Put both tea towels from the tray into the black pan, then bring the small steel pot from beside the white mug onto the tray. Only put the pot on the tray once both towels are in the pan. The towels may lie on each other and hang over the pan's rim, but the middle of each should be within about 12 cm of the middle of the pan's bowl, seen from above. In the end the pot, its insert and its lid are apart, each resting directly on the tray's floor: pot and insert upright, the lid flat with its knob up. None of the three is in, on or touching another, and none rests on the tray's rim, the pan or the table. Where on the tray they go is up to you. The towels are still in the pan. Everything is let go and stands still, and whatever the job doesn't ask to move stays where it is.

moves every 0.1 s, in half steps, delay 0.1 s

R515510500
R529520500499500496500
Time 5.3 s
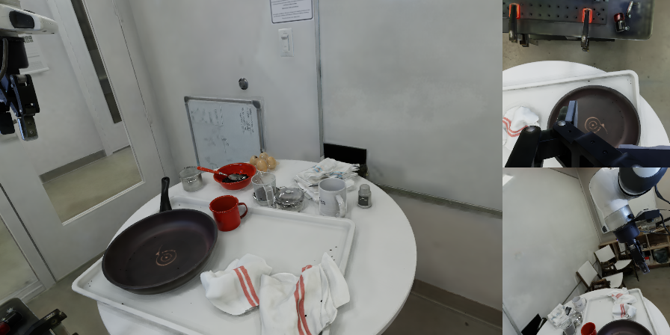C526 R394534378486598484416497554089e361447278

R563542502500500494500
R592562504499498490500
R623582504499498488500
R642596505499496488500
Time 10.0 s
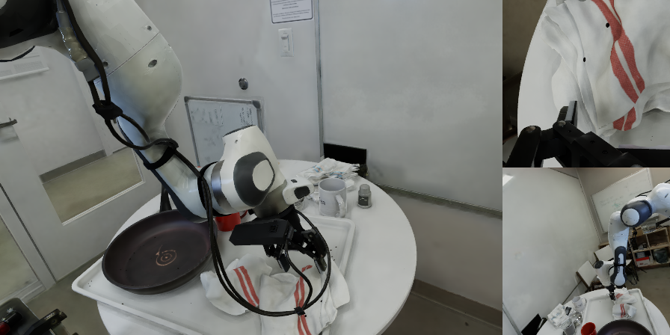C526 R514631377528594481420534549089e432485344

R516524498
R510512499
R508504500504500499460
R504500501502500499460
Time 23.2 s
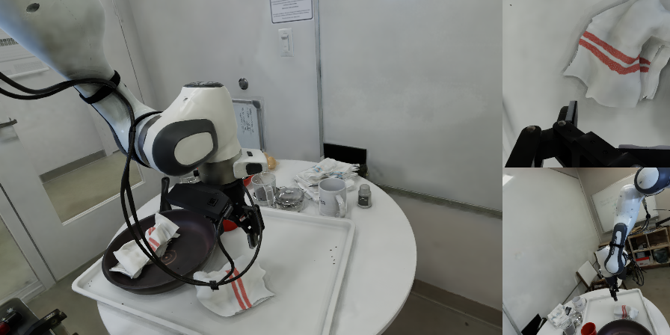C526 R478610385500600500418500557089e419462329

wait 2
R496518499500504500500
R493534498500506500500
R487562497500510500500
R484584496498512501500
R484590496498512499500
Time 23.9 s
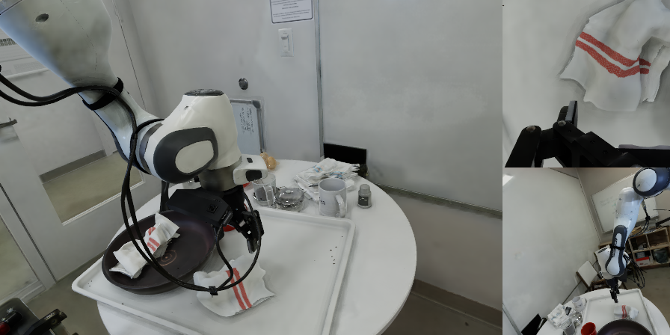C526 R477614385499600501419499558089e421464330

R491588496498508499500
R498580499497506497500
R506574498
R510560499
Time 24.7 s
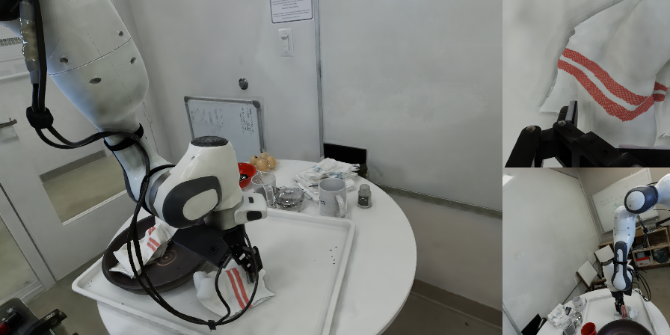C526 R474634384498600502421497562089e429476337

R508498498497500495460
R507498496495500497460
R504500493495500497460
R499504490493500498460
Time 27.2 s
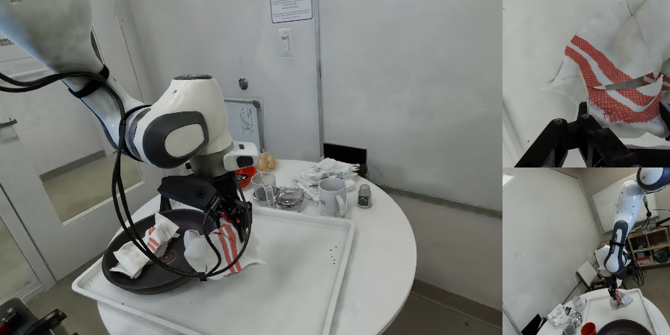C526 R475606387501600501421501561059e415459329

R479486485
R482486486
R485484490
R490486492
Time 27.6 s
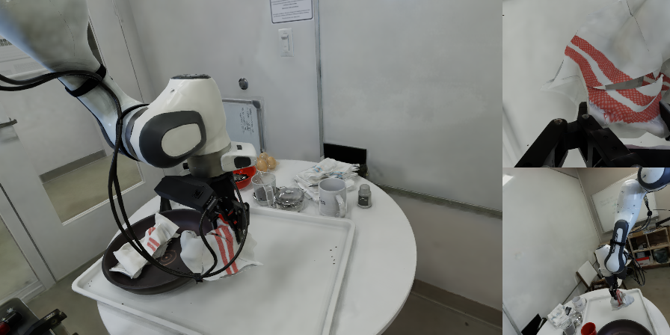C526 R474606386500600500421500561059e414458328

R495490495
R497496497
hold
R502504501
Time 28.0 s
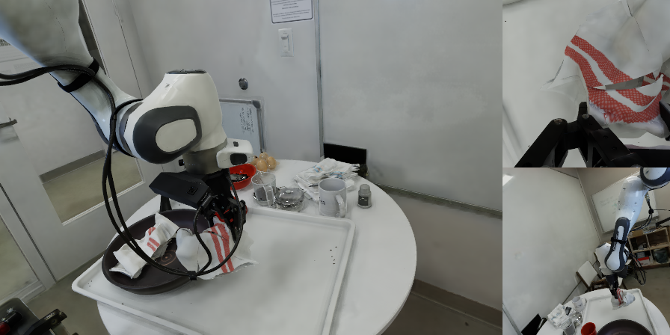C526 R472603385500600500421500562059e413457327

R503504503
R503504503
R503504503
R503504503
R503504503
R503504503
R503504503
R492502515
R478502525
R451498549500498500490
R429496567
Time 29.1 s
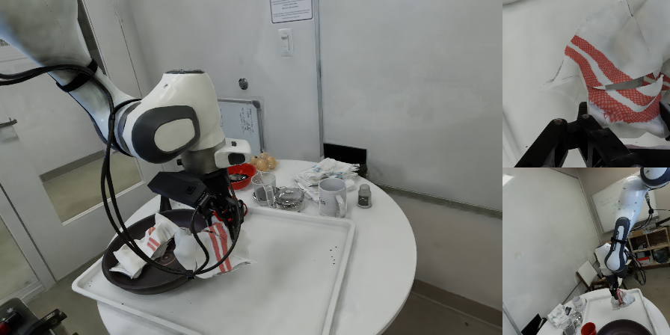C526 R471603386500600500422500562059e412457327

R400492589500494500490
R382488600500494500490
R373488605498494499490
R373488605498494499490
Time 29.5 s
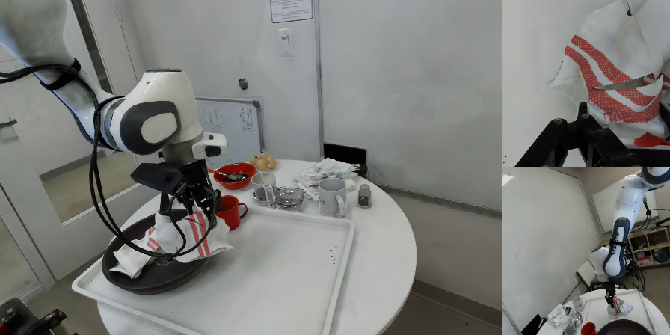C526 R456603400499600501420498560059e408457331

R389508594497494497490
R405532586497494497490
R438564560497496497490
R464592543
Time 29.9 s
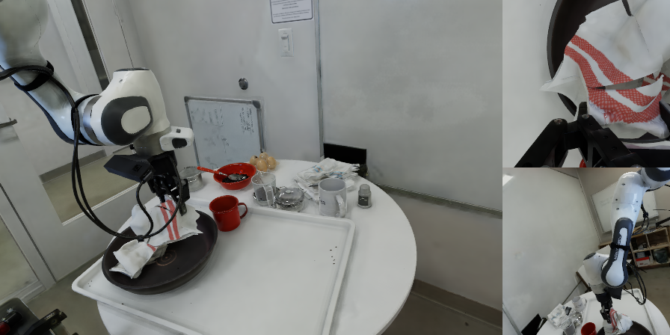C526 R434604416498600500419498558059e404459338

R491600529
R509598518
R518578514
R518558512500498494490
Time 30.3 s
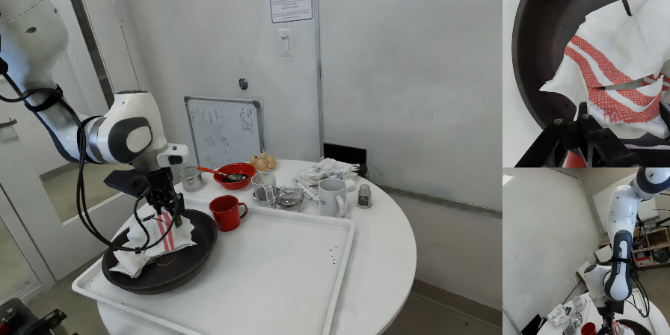C526 R431616418497600500419498559059e406464345

R516536512500498494531
R511520511500498494531
R511512509500496494531
R510508508500496494523
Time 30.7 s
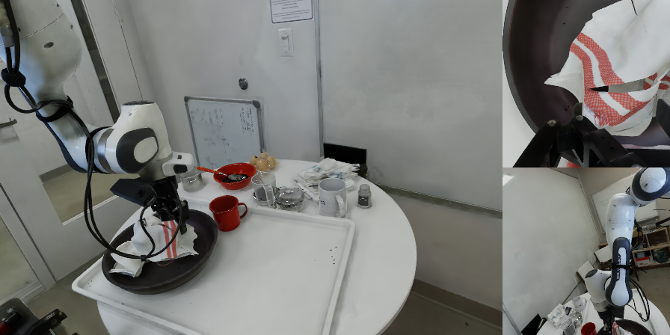C526 R432621419497600500419498559075e408468348

R510508506500496494514
R509508504500496494505
R507508504
R505506503
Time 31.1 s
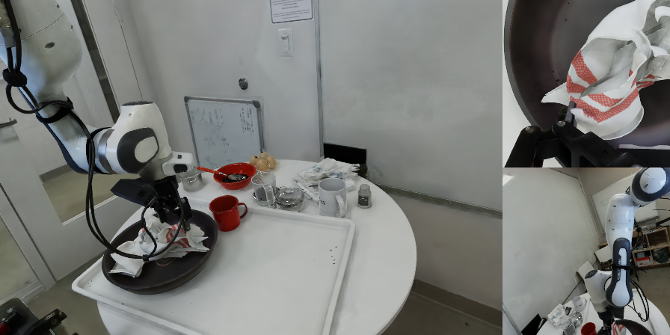C526 R433621419499600500418500558089e408468349

R502504501
hold
hold
hold
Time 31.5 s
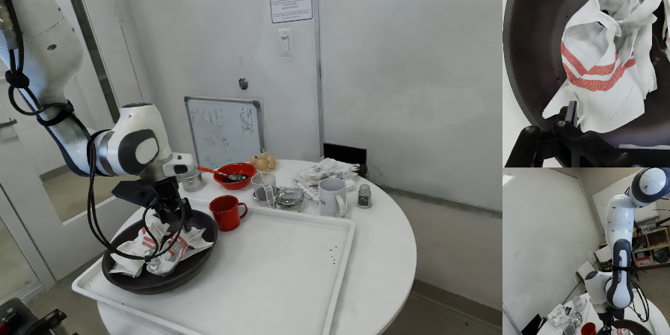C526 R433622419500600500418500557089e407469350

hold
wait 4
R502484499
R502468501
R507432504
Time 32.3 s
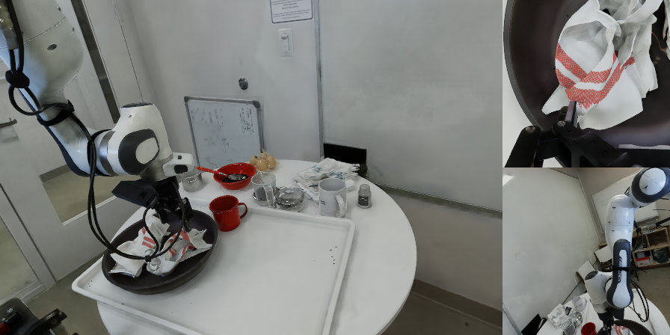C526 R433622419500600500418500557089e407468349

R511400503
R540382516500500500460
R566376530502500499460
R600414548506500500460
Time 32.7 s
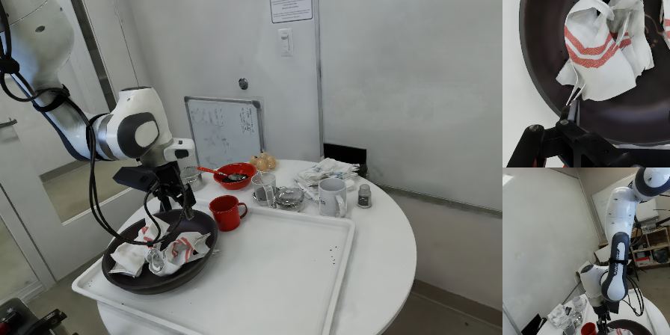C526 R438611423503600501419501558081e406465346

R620458559510498499460
R630498568510498499467
R634526575510498499476
R639540585510498499485
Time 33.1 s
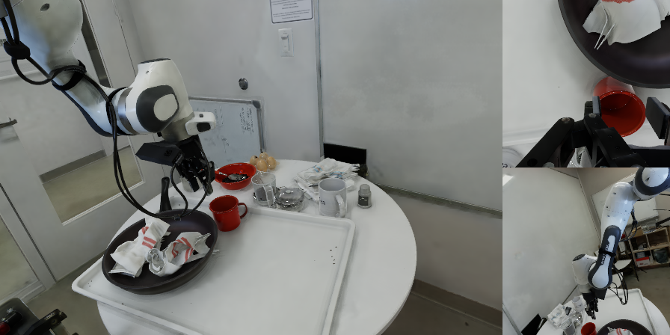C526 R456601431507599507419501559044e409465344

R643544592510496499495
R646542595512496497500
R648538597512496497500
R643536594512496497500
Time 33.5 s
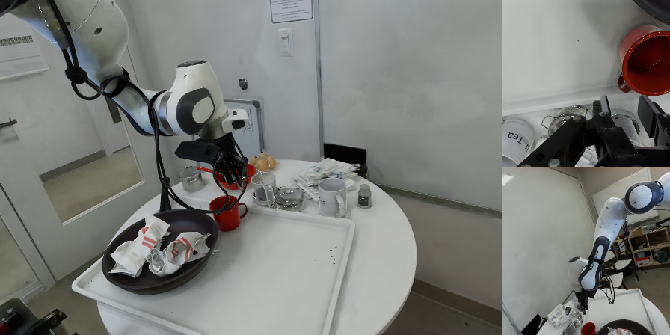C526 R478605442511598514419501559034e419478350

R637532591512496499500
R624530584510498499500
R612528577510498499500
R593526568509498502500
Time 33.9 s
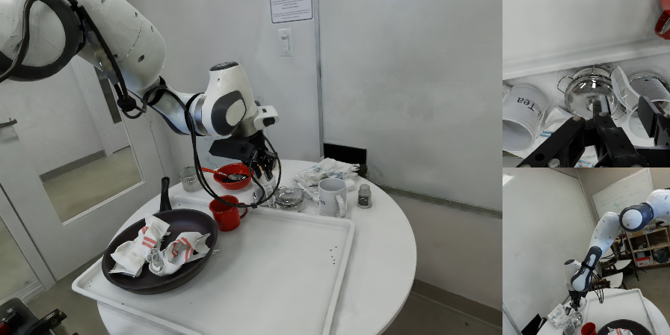C526 R500609454516597519419502559034e427495355

R578522560509496502500
R558518546507496502500
R543514538507496502500
R526510526505496505500
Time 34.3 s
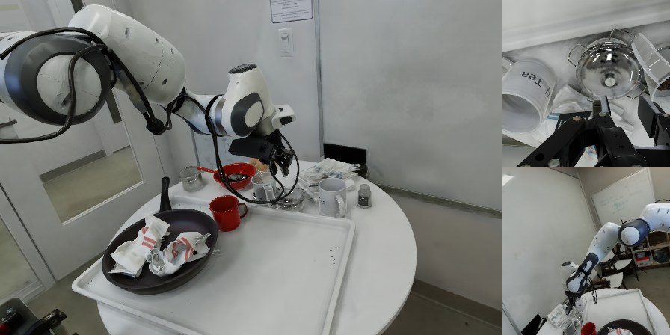C526 R509611460518596521419502559034e430507358

R513506517504496507500
R505502511502496508500
R500500508502496508500
R496500507502498508500
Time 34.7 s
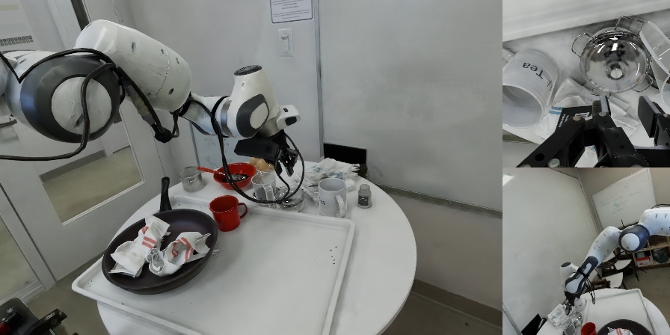C526 R512612462519596522419502559034e430512359

R495502505502498508500
R497502505502498506500
hold
hold
